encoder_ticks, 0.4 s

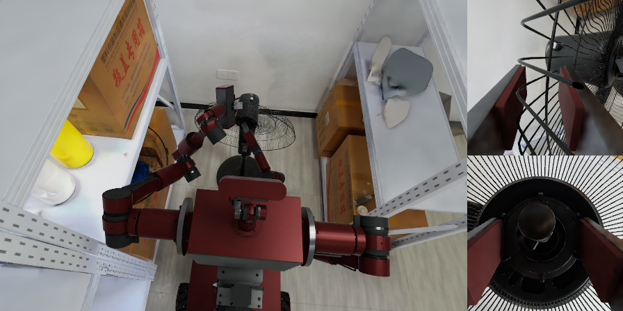R joints 106 -111 -101 -79 30 15 -155, 563 13 970, 91 42 -2, -12 31 94, 50. L joints -134 -111 142 -117 7 112 37, 556 64 1178, 74 -35 -57, -64 -11 -76, 23. Camera -175 37 2082, 46 2 -89, 8 -100 2
3257,790,904,1144,2386,2224,285,50,525,788,3663,714,2126,3324,2469,23

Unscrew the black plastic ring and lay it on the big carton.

3229,814,865,1102,2308,2225,392,9,525,788,3663,714,2126,3324,2469,0
